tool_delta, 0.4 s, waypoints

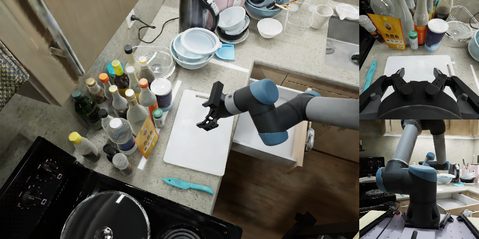R 77 773 425, -58 80 17, 28 0 96, 85. Camera 901, -1 88 47, 100 1 0

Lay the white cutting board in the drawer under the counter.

R532500612502494497501
